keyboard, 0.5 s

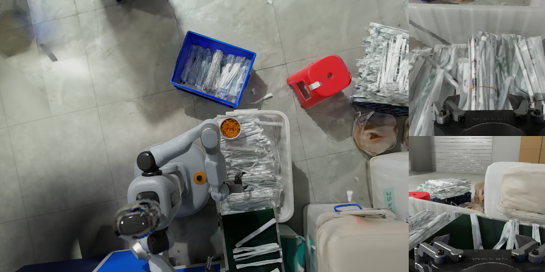R 60 1410 -729, 84 26 48, 50 -1 -87, 102. L 197 1528 -272, 58 81 8, 13 1 -99, 78. Camera 2004, -4 100 0, 100 4 0

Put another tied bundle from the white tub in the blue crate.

L> d20 f62 w3 k1 q1 j1 x40
